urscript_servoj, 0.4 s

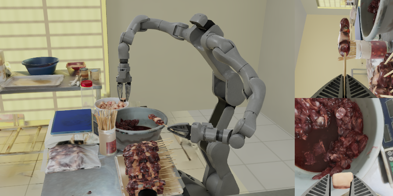R joints 59 -48 -117 -110 78 -61 19, 479 -136 207, 7 17 -98, 93 -38 0, 33. L joints 82 50 -27 -67 90 -65 63, 384 404 225, 77 -64 -1, -1 1 -100, 2. Camera 968 1692 905, -32 -88 -34, -94 34 0
servoj([1.0324, -0.8309, -2.0489, -1.9177, 1.3642, -1.0720, 0.3373]) # right
rq_move(185) # right
servoj([1.4318, 0.8663, -0.4794, -1.1713, 1.5687, -1.1372, 1.1074]) # left
rq_move(250) # left

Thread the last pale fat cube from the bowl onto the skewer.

servoj([1.0197, -0.7045, -2.0159, -1.9003, 1.3515, -1.0500, 0.3755]) # right
rq_move(190) # right
rq_move(255) # left
